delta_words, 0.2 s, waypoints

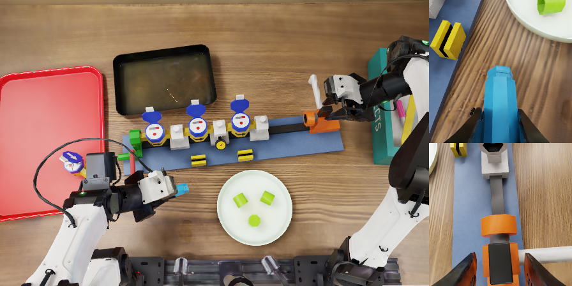R 273 789 341, -64 77 -3, -4 0 100, 37. L -108 849 154, 69 68 24, 35 -2 -94, 24. Camera 906, 0 95 31, 100 0 0

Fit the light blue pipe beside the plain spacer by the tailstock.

R right 0 close 1 L right 17 up 1 near 1 tipaway 5 cw 4 tipright 12 close 11
